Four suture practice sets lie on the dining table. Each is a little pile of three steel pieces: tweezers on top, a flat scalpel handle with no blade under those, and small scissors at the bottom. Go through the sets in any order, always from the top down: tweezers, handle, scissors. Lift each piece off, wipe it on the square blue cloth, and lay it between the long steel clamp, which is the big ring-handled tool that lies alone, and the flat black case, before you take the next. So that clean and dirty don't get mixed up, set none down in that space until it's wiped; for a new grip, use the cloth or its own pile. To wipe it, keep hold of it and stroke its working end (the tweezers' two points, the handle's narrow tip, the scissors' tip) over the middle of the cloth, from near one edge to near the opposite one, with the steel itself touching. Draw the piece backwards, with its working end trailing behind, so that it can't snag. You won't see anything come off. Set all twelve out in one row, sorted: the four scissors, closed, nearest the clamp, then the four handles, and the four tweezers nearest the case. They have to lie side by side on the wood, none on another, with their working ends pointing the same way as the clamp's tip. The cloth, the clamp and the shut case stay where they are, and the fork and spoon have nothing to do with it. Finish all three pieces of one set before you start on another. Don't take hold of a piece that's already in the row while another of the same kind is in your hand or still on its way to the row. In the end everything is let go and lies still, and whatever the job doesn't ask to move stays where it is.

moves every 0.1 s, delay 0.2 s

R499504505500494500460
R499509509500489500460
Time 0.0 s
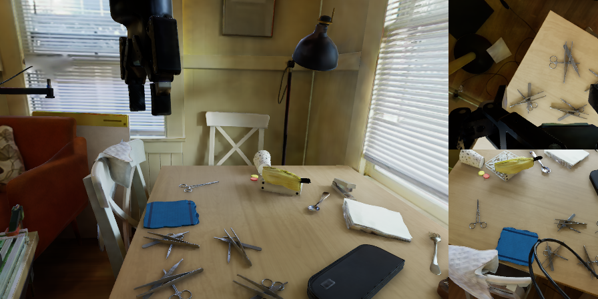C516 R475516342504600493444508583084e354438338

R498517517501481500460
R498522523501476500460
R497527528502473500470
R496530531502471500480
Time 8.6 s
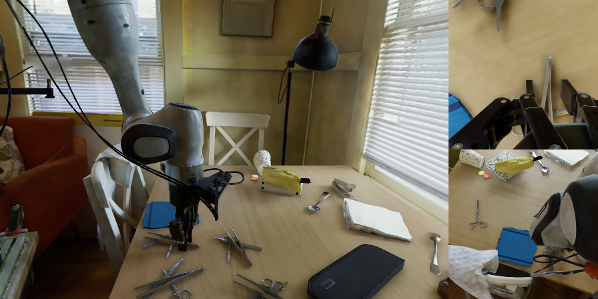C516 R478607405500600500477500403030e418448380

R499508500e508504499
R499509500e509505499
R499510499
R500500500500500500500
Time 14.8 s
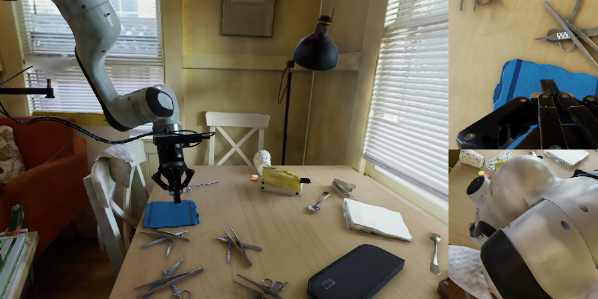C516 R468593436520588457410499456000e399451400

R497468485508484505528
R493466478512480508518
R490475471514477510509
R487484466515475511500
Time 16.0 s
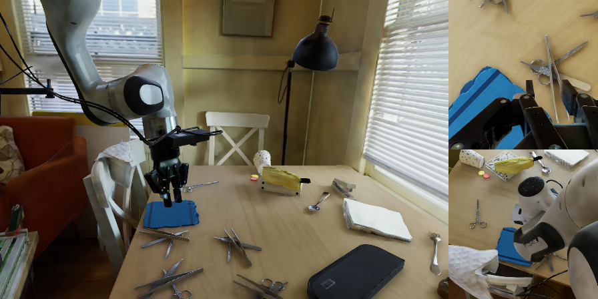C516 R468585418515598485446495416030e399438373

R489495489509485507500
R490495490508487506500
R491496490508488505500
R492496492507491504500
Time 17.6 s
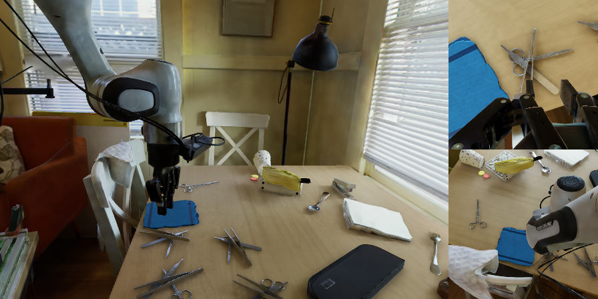C516 R465584408500600497475498403030e397435365

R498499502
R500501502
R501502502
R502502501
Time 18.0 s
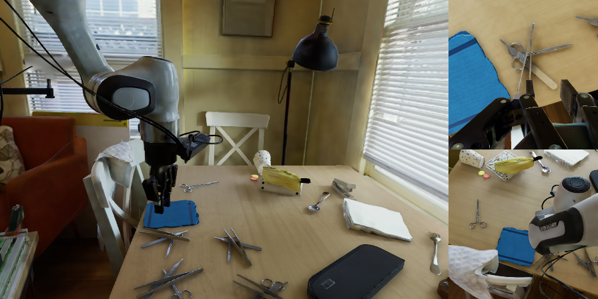C516 R463583408500600500476500403030e396435362

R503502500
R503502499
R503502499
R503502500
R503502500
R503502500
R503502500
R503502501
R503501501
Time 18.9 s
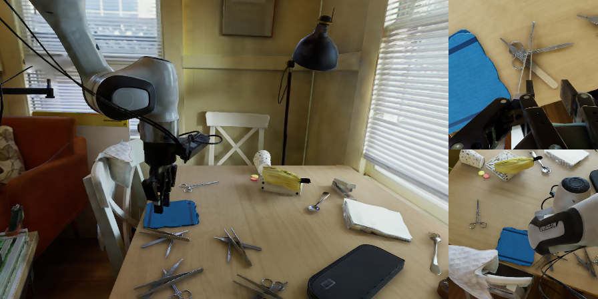C516 R463583408499600500476500403030e396435362

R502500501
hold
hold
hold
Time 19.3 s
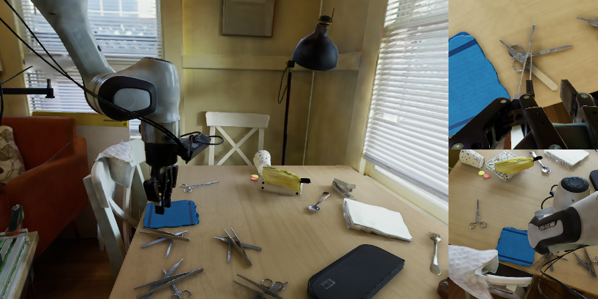C516 R464584408500600499476499403030e397435363

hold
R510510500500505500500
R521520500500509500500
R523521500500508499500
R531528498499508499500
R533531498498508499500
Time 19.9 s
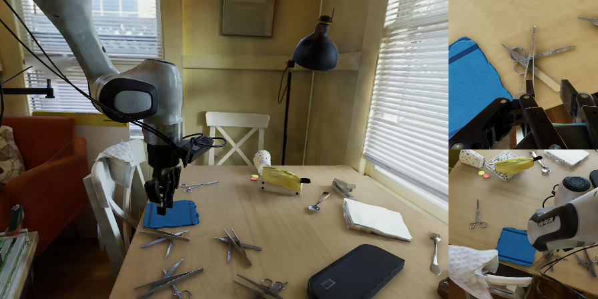C516 R466585409499600501471500404030e398436366

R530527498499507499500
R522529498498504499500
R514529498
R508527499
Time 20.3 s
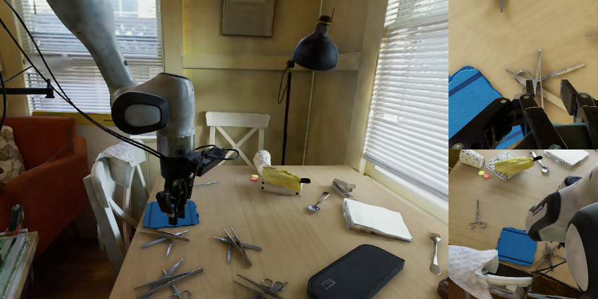C516 R473592409499600500463500407030e404440376

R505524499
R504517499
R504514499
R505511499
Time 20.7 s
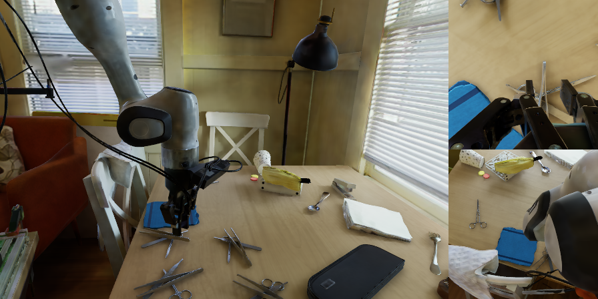C516 R475599409499600499461498408030e408444383

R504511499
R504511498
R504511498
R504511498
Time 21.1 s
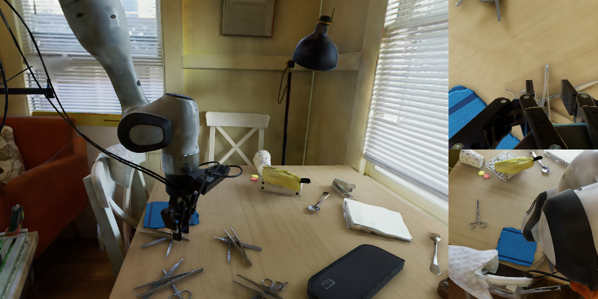C516 R475602409499600498461498408030e410446385

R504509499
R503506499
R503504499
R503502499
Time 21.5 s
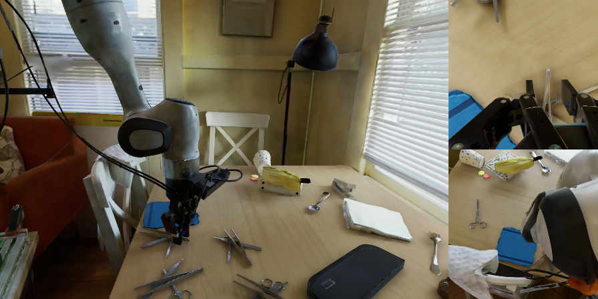C516 R475605408499600498461498408030e412447386

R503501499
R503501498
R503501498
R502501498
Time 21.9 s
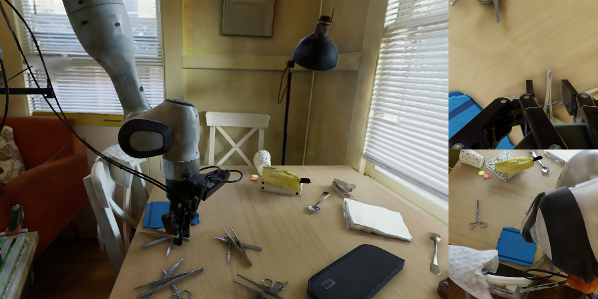C516 R475606409500600499462499408030e412448387

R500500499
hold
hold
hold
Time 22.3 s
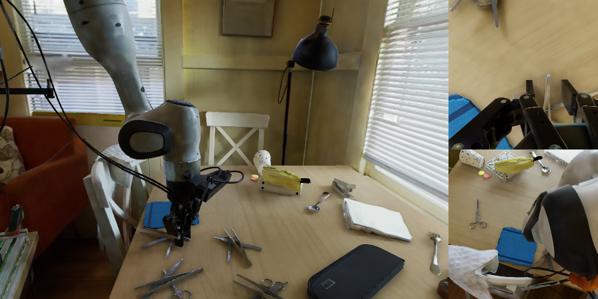C516 R476606408500600499462499408030e413448386

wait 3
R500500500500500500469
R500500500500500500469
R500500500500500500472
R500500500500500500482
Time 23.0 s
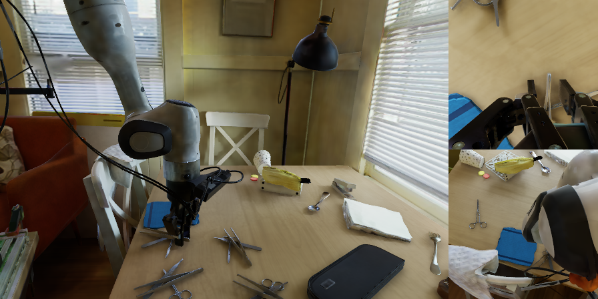C516 R476606408500600499462499407022e413448386

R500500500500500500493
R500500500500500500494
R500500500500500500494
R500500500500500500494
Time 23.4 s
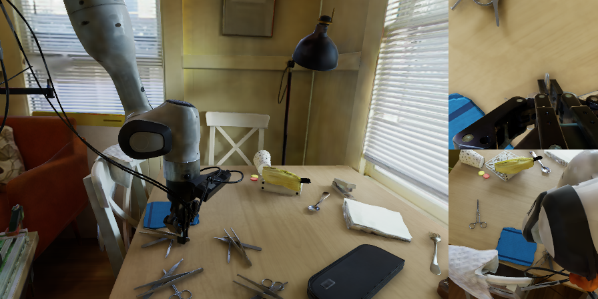C516 R476606408500600499462499408005e413448386

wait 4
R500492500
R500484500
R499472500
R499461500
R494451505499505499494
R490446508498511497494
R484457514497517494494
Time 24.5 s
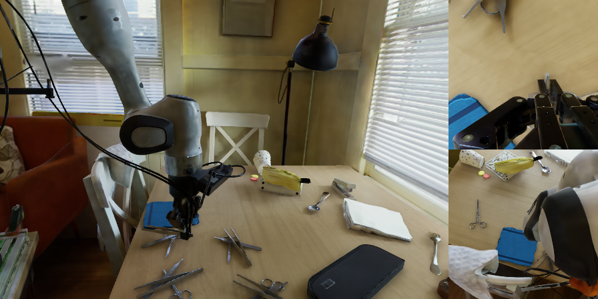C516 R478601408502600499463500407005e410446385

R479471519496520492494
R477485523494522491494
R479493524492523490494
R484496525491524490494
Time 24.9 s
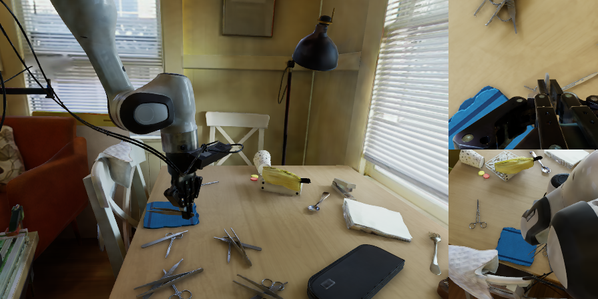C516 R478590414510599495450501413005e402441380

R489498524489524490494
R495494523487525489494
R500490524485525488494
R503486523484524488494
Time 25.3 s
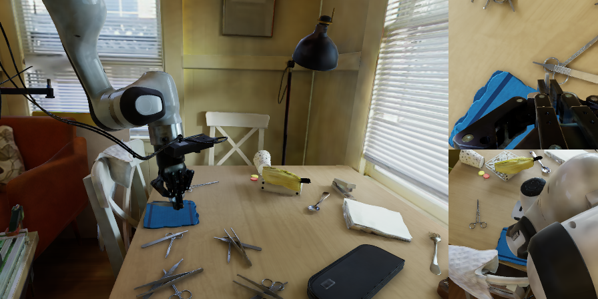C516 R470589423516598486433501426005e396441385

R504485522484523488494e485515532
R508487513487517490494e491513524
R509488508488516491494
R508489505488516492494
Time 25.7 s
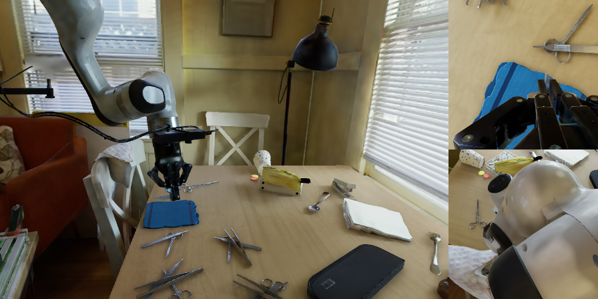C516 R467587432519594471418499442005e391444393

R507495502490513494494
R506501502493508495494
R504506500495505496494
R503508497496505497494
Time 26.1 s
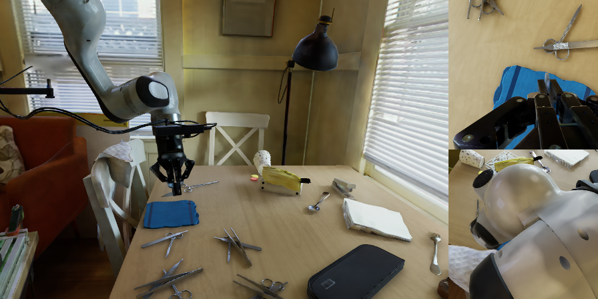C516 R468585434520590462412499452005e390447398

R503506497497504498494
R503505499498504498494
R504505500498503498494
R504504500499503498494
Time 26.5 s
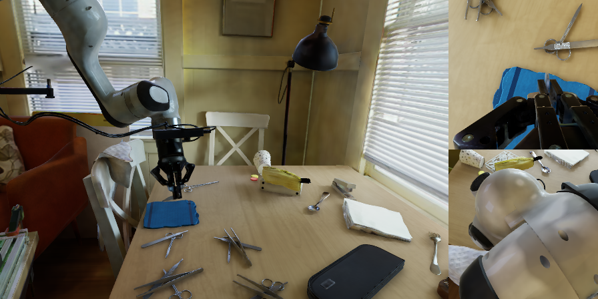C516 R468588434520589459412499453005e389450401

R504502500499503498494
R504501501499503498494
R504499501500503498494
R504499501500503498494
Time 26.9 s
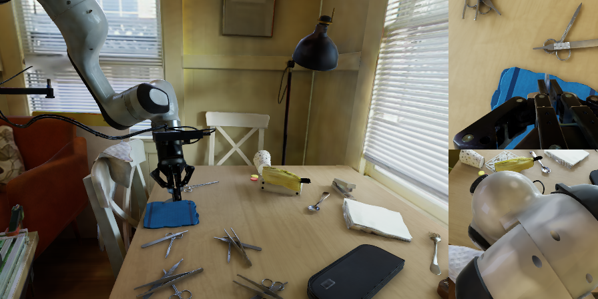C516 R468590433520589458412499453005e389451403

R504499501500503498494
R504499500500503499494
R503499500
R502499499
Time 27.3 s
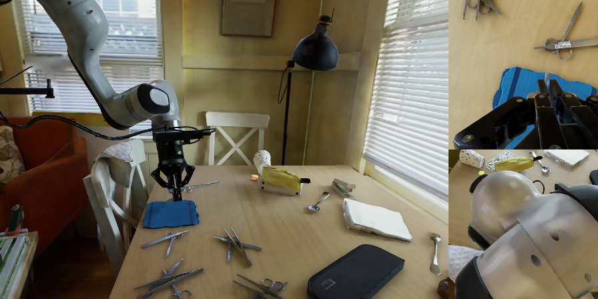C516 R469590434521589459411500455005e389451403

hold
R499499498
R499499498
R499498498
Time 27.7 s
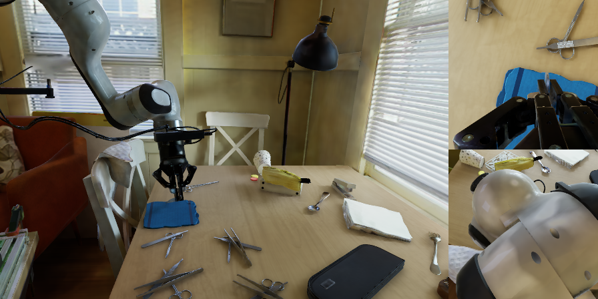C516 R470590434520589459410500456005e390451403

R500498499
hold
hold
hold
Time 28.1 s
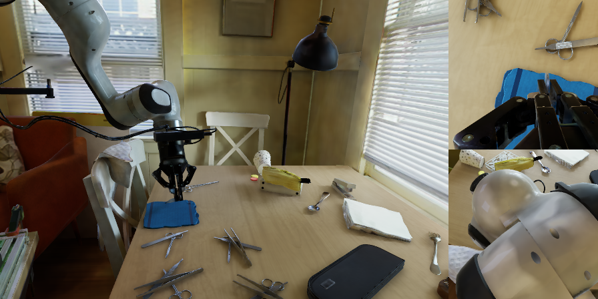C516 R469590434520589458410500456005e390451403

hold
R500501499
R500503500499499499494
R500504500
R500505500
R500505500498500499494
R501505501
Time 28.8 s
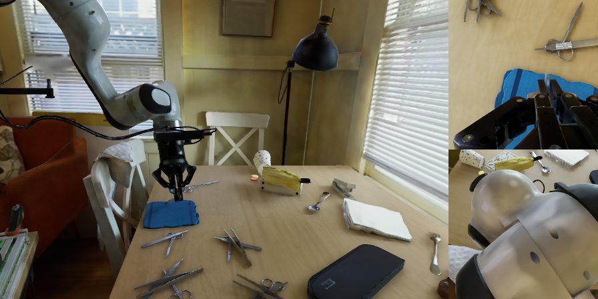C516 R469590434520588457410499456005e390451404

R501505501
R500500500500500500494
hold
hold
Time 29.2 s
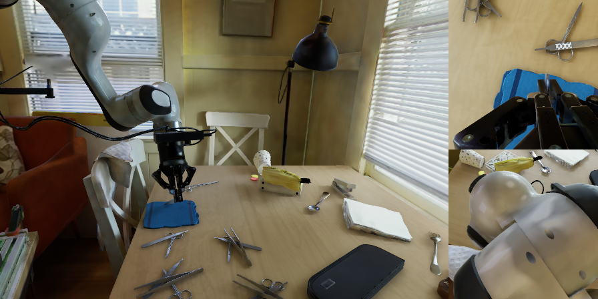C516 R469590434520588456410499456005e390452404

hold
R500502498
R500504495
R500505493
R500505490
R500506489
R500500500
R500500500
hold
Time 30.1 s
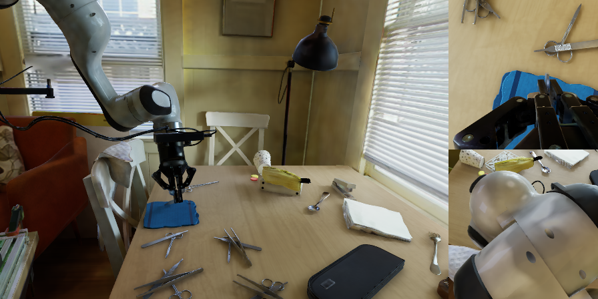C516 R469591433520588456410499456005e390452404

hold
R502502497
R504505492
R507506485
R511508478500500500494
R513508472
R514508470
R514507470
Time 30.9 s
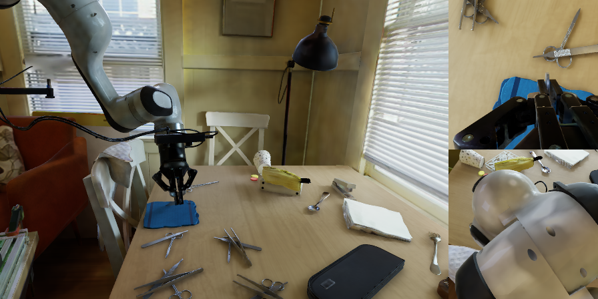C516 R470591430519587455409498458005e391452404

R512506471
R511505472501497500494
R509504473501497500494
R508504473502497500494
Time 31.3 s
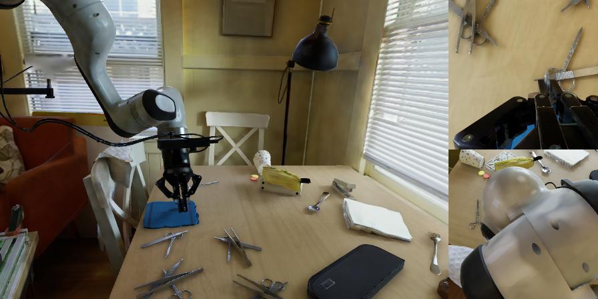C516 R475592422519587454409498459005e393452404

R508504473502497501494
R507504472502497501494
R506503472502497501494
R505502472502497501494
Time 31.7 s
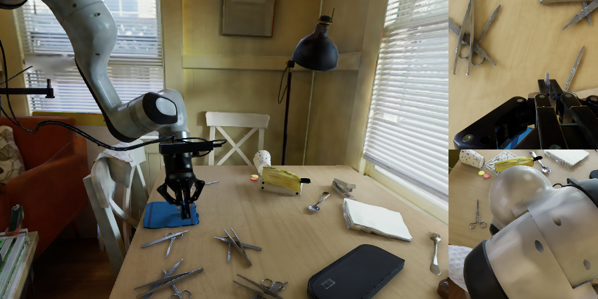C516 R477593414520586453409499458005e394452403

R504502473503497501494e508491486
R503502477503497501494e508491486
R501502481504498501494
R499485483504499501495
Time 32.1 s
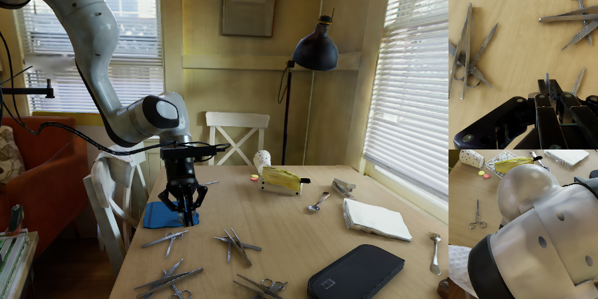C516 R480594406521585452409498458005e395451402

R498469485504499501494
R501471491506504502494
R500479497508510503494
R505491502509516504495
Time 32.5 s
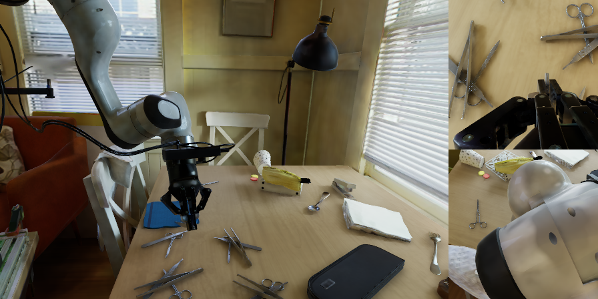C516 R483592401522585451410499457005e397450400

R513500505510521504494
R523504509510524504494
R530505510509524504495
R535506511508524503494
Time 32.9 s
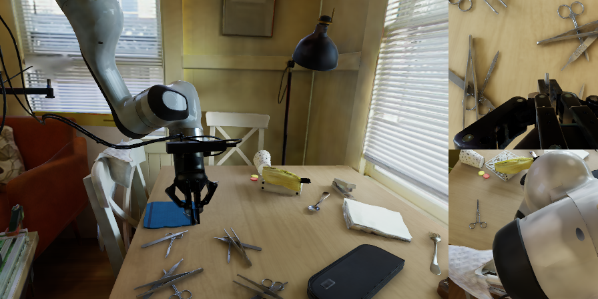C516 R485588401513588455404501472005e399448395

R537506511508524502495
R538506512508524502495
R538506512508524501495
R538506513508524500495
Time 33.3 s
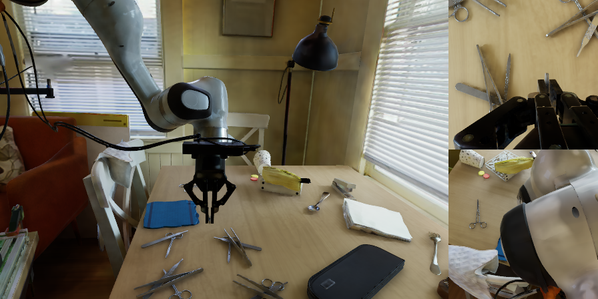C516 R494588403501592462400500498005e407452397

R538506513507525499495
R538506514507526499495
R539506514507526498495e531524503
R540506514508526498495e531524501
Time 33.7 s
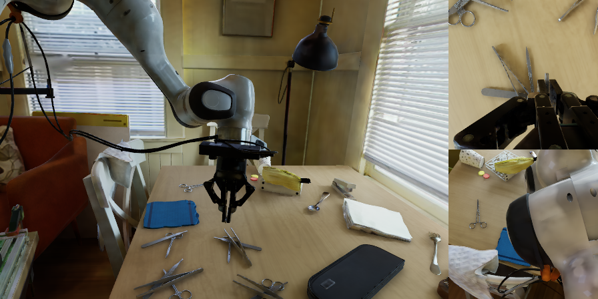C516 R505588405493595470402500522005e414457399

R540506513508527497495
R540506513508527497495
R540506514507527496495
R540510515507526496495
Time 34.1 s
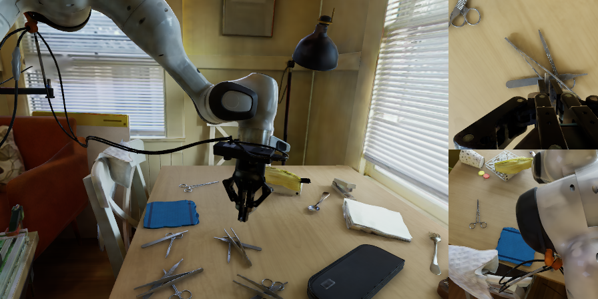C516 R515588407489597479411500546005e422462399

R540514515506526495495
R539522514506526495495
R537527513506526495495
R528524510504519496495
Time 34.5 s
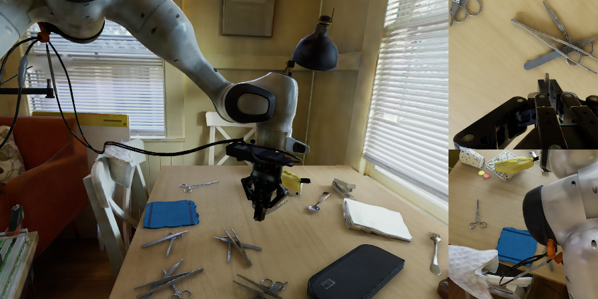C516 R525589410489599488426500568005e428468398

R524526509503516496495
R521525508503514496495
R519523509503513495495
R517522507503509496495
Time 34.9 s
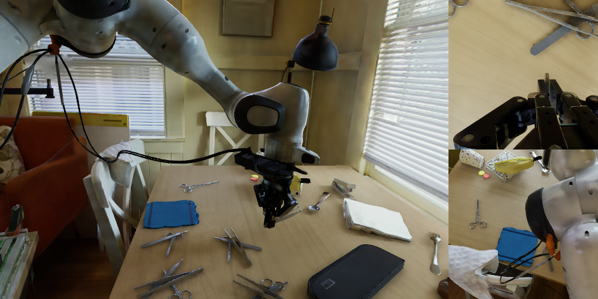C516 R531595412490599493441500581005e433474399

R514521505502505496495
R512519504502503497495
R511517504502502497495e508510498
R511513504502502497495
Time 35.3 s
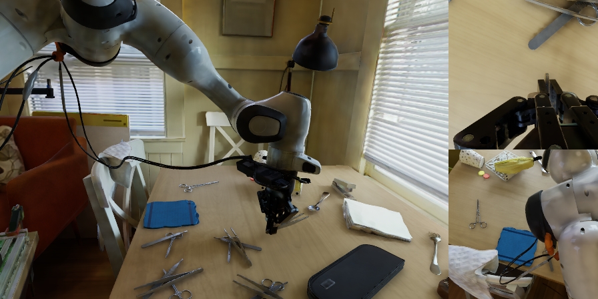C516 R533600413490599494447500585005e435478400

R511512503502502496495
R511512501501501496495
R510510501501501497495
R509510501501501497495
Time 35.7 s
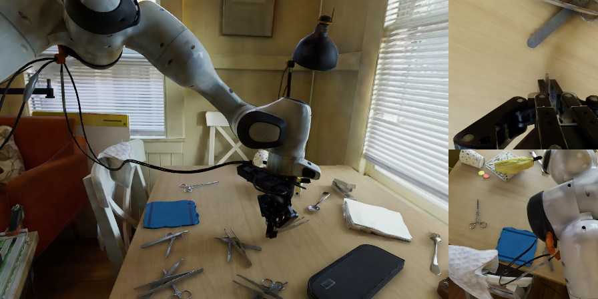C516 R534603413491599495448499585005e436480400

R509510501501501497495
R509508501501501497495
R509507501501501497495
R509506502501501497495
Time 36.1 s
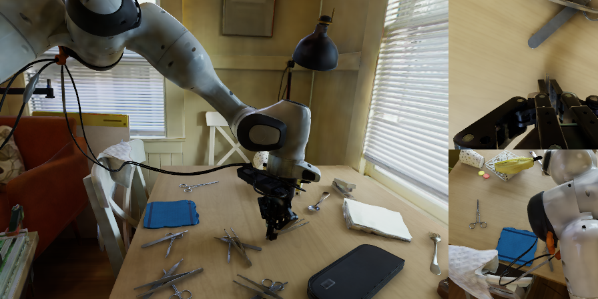C516 R534605413491599495448499585005e437480400

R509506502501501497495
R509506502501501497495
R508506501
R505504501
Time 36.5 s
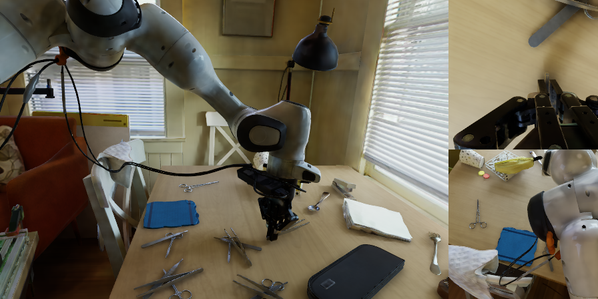C516 R534605413491600495448500586005e437481400

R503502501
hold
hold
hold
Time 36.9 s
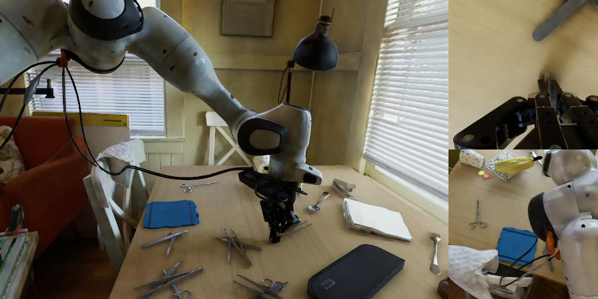C516 R536607413493600496449500586005e438482400

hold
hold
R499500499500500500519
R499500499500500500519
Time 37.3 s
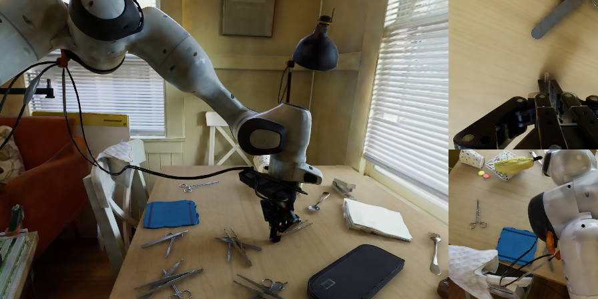C516 R536606414493600496449500586005e438482400

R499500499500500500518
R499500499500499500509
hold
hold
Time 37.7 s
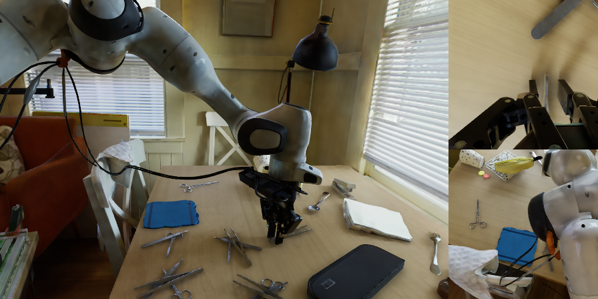C516 R536606414493600496449500586024e438482400

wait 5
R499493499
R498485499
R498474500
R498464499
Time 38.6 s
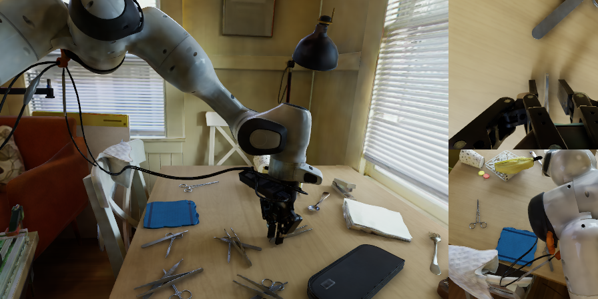C516 R536606414493600496448500586024e438482400

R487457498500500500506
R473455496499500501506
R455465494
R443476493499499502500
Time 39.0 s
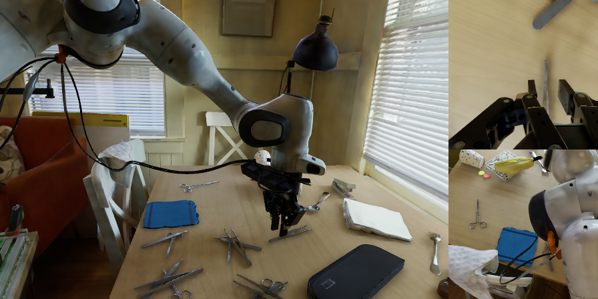C516 R538600414496600498449500586028e436478399

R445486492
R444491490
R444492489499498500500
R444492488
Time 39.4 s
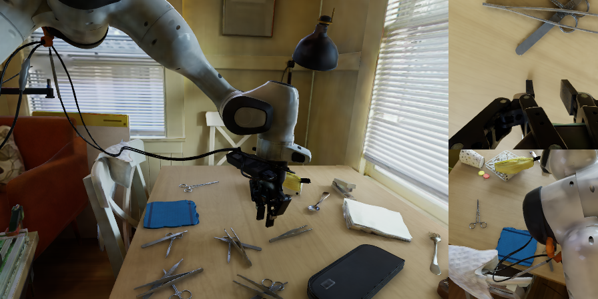C516 R527594414495600498449499586031e428468399

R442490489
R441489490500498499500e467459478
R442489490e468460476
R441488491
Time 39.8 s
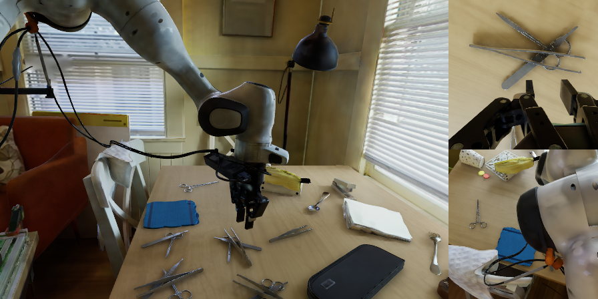C516 R513595412496600498448500585031e421461398

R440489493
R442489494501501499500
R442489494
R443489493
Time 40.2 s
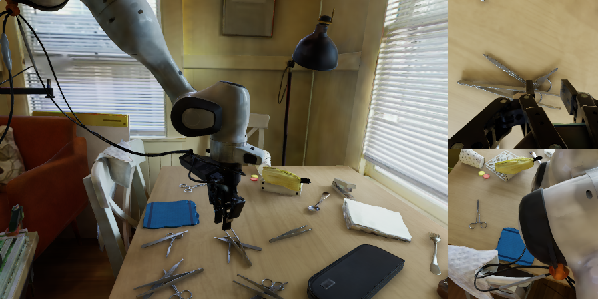C516 R499595410496600498445500584031e414453394

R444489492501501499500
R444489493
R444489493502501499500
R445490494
